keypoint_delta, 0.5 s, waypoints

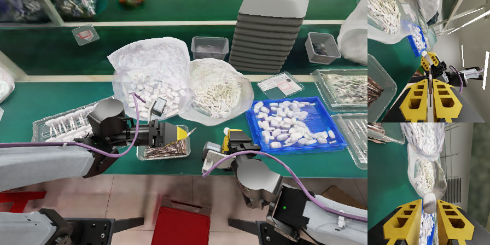R 127 434 195, -15 28 95, 16 -94 30, 21. L -11 400 183, 99 15 8, 17 -95 -27, 5. Camera 546, -1 88 48, 100 2 0

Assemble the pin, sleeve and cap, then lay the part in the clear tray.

R497476498484475506460484492 L533497494498520501497511497
